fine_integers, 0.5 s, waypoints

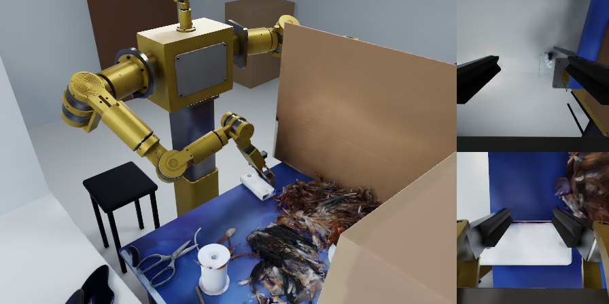R 283 113 38, 8 48 -87, 99 -15 1, 62. L 349 489 143, 0 2 -100, 1 -100 -2, 91. Camera 1036 -784 966, -61 55 -56, 67 74 0
28308,11263,3813,-20898,-18036,-5528,6164,34866,48908,14278,-31198,-98,25,9100

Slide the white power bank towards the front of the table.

28215,10267,3613,-20811,-18059,-5569,6180,34866,48908,14278,-31198,-98,25,9100
